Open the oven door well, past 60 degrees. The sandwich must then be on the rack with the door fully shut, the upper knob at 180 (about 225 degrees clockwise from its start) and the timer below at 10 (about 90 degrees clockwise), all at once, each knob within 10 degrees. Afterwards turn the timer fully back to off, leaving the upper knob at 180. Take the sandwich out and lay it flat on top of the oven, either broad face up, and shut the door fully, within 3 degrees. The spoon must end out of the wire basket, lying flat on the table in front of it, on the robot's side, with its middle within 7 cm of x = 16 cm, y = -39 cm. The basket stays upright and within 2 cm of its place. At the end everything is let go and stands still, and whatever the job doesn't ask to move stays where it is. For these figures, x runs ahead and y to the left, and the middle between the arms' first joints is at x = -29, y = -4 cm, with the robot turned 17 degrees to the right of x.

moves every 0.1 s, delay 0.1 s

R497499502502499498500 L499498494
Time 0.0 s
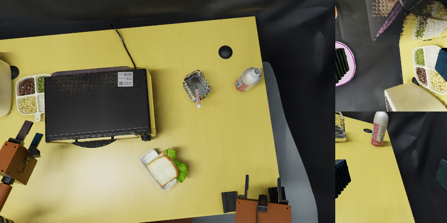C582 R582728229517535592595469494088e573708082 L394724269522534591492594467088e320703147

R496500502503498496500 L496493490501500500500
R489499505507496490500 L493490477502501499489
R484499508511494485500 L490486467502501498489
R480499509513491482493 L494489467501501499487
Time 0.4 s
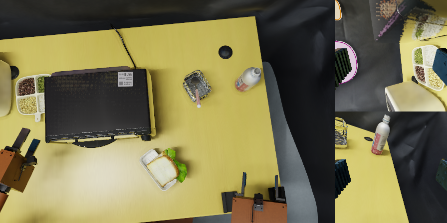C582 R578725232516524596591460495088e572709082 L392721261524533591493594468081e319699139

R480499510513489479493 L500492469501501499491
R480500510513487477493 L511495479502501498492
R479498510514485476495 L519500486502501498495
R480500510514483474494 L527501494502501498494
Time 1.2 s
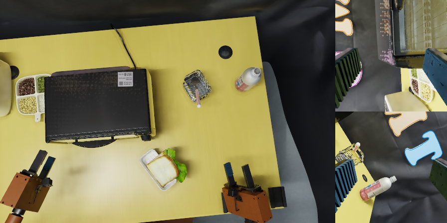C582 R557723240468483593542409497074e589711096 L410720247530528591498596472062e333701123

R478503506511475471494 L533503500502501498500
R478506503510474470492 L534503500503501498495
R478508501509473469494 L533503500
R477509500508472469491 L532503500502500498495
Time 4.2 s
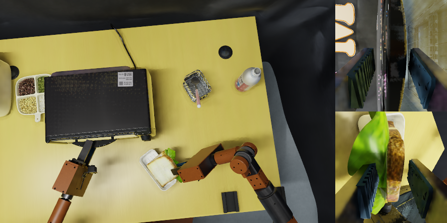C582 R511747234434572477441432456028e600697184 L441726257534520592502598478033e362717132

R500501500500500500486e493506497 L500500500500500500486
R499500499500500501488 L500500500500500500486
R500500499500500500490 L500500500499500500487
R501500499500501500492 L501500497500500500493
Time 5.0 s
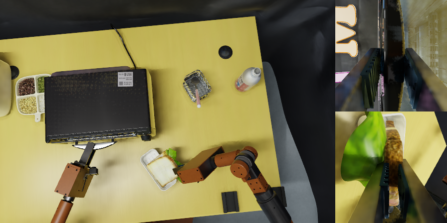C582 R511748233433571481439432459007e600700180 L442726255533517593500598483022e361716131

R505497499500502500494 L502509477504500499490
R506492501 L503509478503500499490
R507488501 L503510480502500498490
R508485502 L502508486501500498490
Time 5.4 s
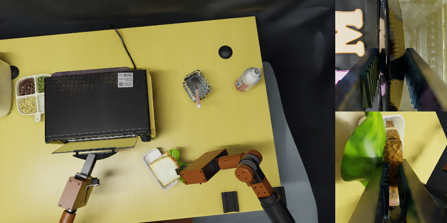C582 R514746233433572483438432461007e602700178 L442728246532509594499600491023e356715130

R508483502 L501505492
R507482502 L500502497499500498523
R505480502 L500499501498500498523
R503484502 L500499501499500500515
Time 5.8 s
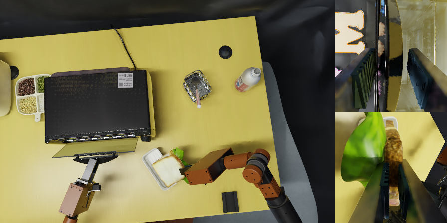C582 R517739233433572483438432461007e605697179 L443730242533509594501600491037e354714130

R502489501
R502494500
hold
hold
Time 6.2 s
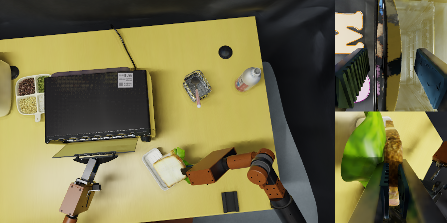C582 R517735234433572483438432461007e606696180 L443730242534509594501600490045e354714130

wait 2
L499496501498500500506
L498493501495501499506
L496498502491501499509
L494504503488500499507
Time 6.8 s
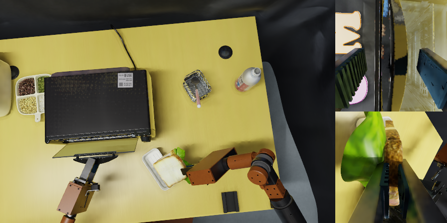C582 R517734234433572483438432461007e606695180 L443729243535517592501598482055e357713125

R500496500 L494502505483498498511
R500496499 L499499503486499499508
R500494499 L501496504480500496500e504514524
R499485496500502502495 L501501506473500497500e503525550
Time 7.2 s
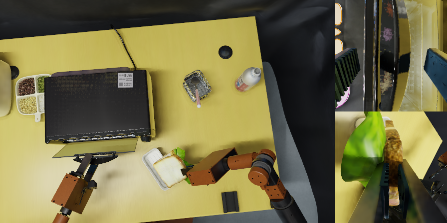C582 R517733233433572483438432461007e607695179 L441731244534536587503592460065e365712121

R499478494501504503495 L501500509473501497500
R497486492503512509495 L504505497484501497500
R493495489504519515495 L504508484496500499500
R494500485503521516495 L502516472495500500500
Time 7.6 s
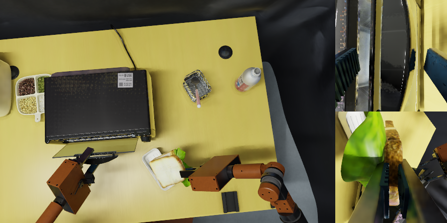C582 R515725231423564495441426467007e611698170 L442732244537558572506576435065e367719136

R494503482503521517495 L503517467494500500500
R494502482504522518495 L503522464492500499500
R493504480503522518495 L503527462491500499500
R492504481503522518495 L502531466491500500500e498486474
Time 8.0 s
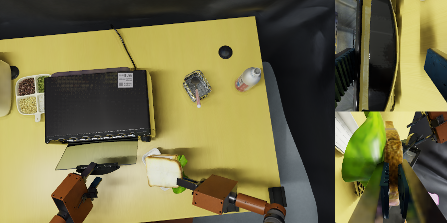C582 R512724225412536531457412481007e610706133 L443741229537565566507569428066e366714124

R492503483504522518495 L502534469491500499500e498488480
R493504481503522518495 L502534476491500499500
R492502483503523518495 L500535481491500500500
R492504482503523518495 L500531487493500500500
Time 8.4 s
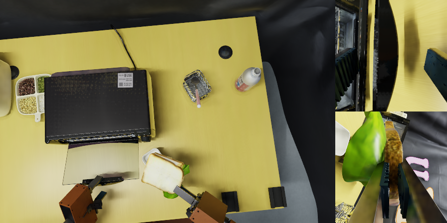C582 R510724220420513559473405485007e599709105 L445754219539572557508559420066e364710118

R493502484503522519495e426501439 L500529491494500500500
R490502484502521518495e406498445 L500523495496499500500
R490503488502521516495 L500516497497499500500
R487504493500516513495 L494498493
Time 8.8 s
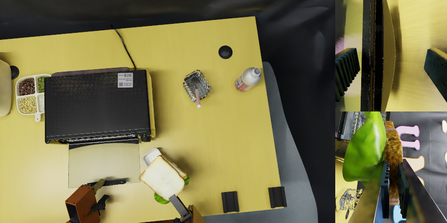C582 R506724213446488584496401484007e566709081 L445766215538577551508552415066e361709117

R483507498498512510495 L487483490
R477506504496506505495 L474482493508500500493
R472508507494502501495 L463484497515501501493
R467507511493497498495 L458489497516501502489
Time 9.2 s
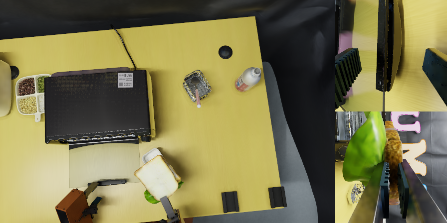C582 R499727214457488590503401489007e546707077 L436760213538573557508559420061e357704112

R465508515491493496495 L457492499517500502492
R464507515492492495495 L468496498512500502494
R465506515493492495495 L479499496506499502500
R481503509497495497495 L490499499503499501500
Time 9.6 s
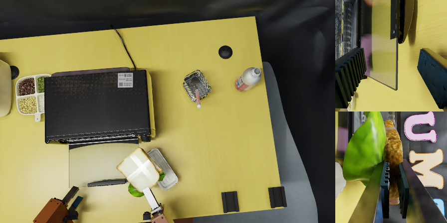C582 R483731220450503587499400503007e559714090 L421757212537560571506575434052e350690098

R479504511498494495495 L497501498e497498500
R472508520494495496495 L499500500e495501503
R466506527496495497495e500509565
R470503535499498498495e480508548
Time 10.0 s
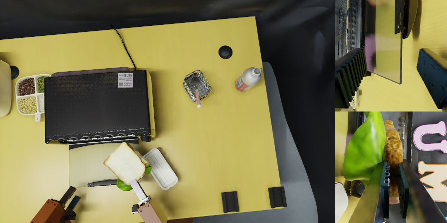C582 R473734227444512582494401510007e580721122 L420756212536558573506576436051e351688096

R472502540
R473501542
R476501543
R479502543e472500531
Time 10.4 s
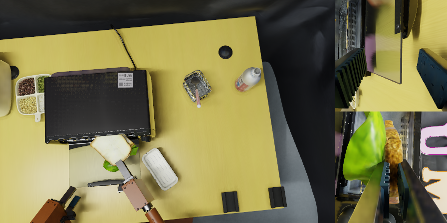C582 R461736243443513581492401511007e570723141 L420756212536558573506576436051e351688096

R482501542e473498528
R486501542
R490500530
R494500519
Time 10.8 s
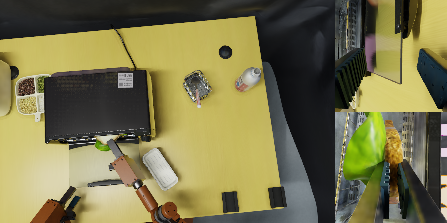C582 R453737260443514581492401511007e561723154 L420756212536558573506576436051e351688096

R498500509
R499499502
hold
hold
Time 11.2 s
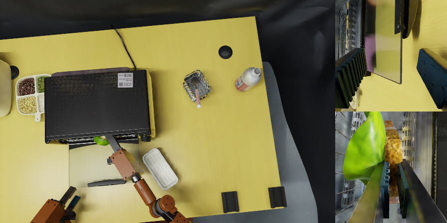C582 R452737264443514581492401511007e558722158 L420756212536558573506576436051e351688096

R496500504
R493501508
R490502512
R489503516
R491504513
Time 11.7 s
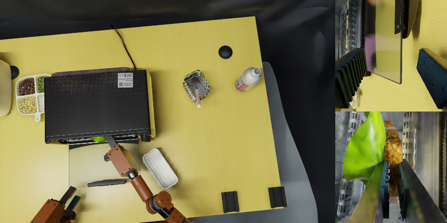C582 R449738267443514581492401511007e555721160 L420756212536558573506576436051e351688096

R494506509
R496507505499500500514
R499509502499500500507
R500508500500500500515e491503490
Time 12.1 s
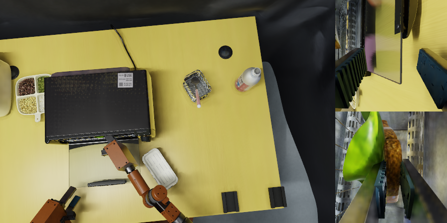C582 R446740271443514581492401511014e550720162 L420756212536558573506576436051e351688096

R501508499500500500512e492503488
R502509497500500500519
R502509497500500500513
R502507497500500500510
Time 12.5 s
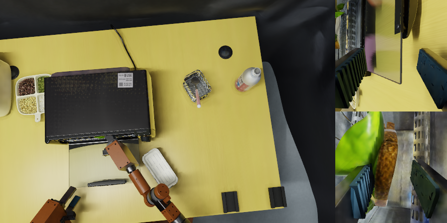C582 R447743271442513581493401511038e548721158 L420756212536558573506576436051e351688096

R502505497500500500505
R504503495
R506502492
R509500488
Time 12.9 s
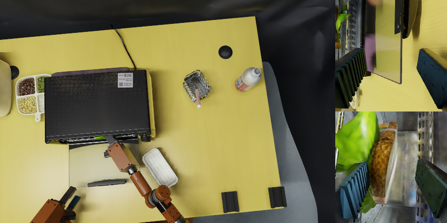C582 R448745269442513581493401511045e548722156 L420756212536558573506576436051e351688096

R511498485
R513496481500500499493
R515494479500500499493
R511494483500500500491
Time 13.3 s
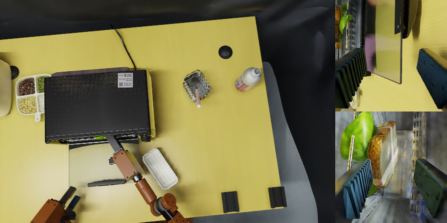C582 R453743262443513581492401511041e554723151 L420756212536558573506576436051e351688096

R508497488500500500493
R504499494
R501500498
hold
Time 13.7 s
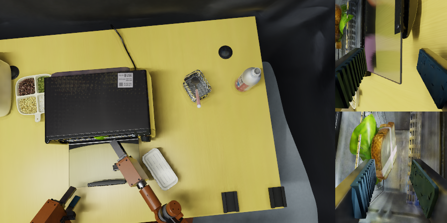C582 R456742258443513581492401511034e560724148 L420756212536558573506576436051e351688097

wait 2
R507498496499501499500 L500505506
R515496491497502499500 L499510512
R531490483495505497505 L499516520
R546488477493507494505 L498520525
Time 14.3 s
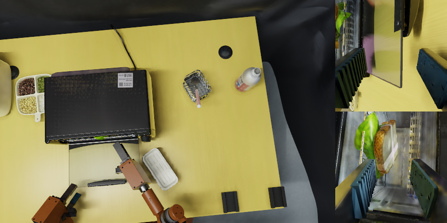C582 R462741255446518582491402515035e565724146 L420759215536559572506576435051e350691100

R553487476496508491507 L498502519
R558489477499509488505e524498460 L499483511502500500500
R556492479503510486507e513499453 L500473507504501500500
R554495482506510485506 L500469506505500500500
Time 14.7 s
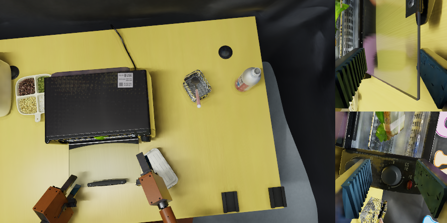C582 R484735245461528588478405520045e578722136 L418759222536558573506577436051e347697107

R538497488506507484505 L500464510506500501500
R525500493506506483500 L499459515507500501500
R508502498506503484500 L499459520507500500500
R495503502506500484500 L499462523507500500500
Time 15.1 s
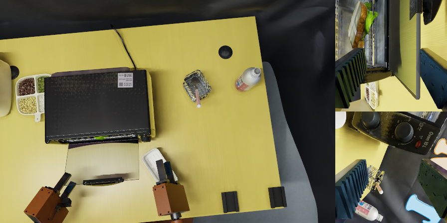C582 R500735241478527594456411515051e579722125 L418743227535552578505582443051e345696107

R490503505507499484500 L498466528508500500500
R489503505506499484500 L498470531508501501500
R489503505506500483500e477504496 L498475532508501501500e490518533
R489503505507499483500e475503493 L498479533507500501500
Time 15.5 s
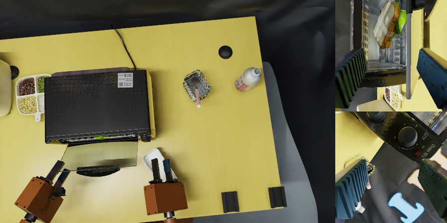C582 R497736243484522596435425506051e572723125 L417730239535543583504588452051e342702116

R489505504506499484500 L498485531506500501500
R490504505506500484500 L498488528506500500500
R490503505506500484500 L498493523505500500500
R489503505506499484500e479501497 L498496518503500501500
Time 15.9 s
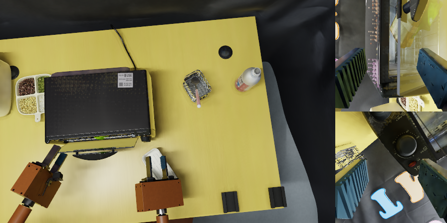C582 R493738245488516598417444499051e564725124 L416724252535536587504592460051e340708128

R489503506507499483500e477501494 L499497513502500501500
R490505505506500484500 L500497510
R490505504506500484500 L499499506501500500500
R489504504506499484500 L499499504
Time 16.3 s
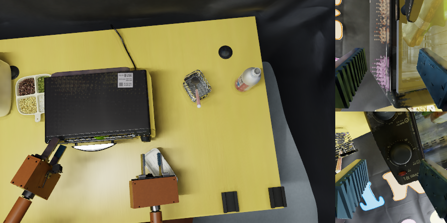C582 R489739248491508599406467494051e556725125 L416723257534534588503593463051e340710133

R492502504504499490500e485499496 L500500504
R496501502503500494500e484499490 L500500503
R499502500 L496496491
L492493480
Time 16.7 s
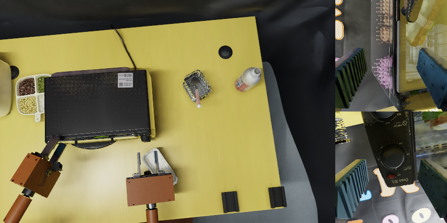C582 R485740249491503600402483491051e551725125 L415721258534532588504593465051e339709131

L496494475501500500500
Re494499492 L502495474502500500500e505485467
Re492499491 L520503482503500500500e525497474
L537508490505500500500
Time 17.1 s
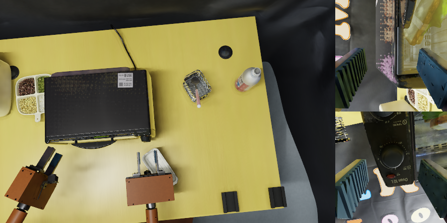C582 R485739249491502600402483491051e550725124 L416719249534530589503595468051e343705122

L542509494505499500500
L543511495504499500500e559503481
L532508498503499500500
L520506499503500500500
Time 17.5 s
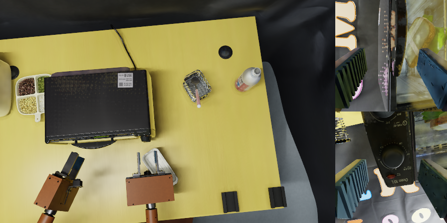C582 R485740249491503600402482492051e549725123 L434722246535522591502597475051e364707113

Re495499493 L509502499
Re495499494
hold
hold
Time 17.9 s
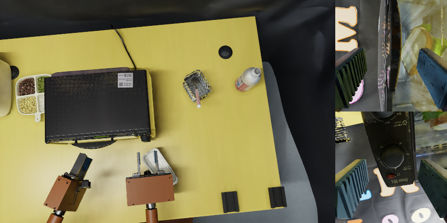C582 R486740249491503600402483492051e547724122 L438723246535520591503597477051e370707111

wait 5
R499500510
R498499521
R498499523
R498499522
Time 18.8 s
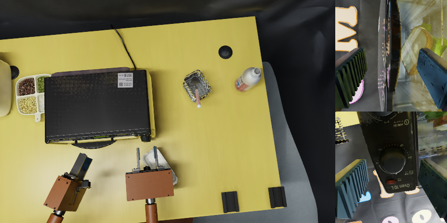C582 R485740254491503600402482492051e546724125 L438723246535520591503597477051e370707111

R499499517
R499499513
R499500508500500500494
R500499505500500500494
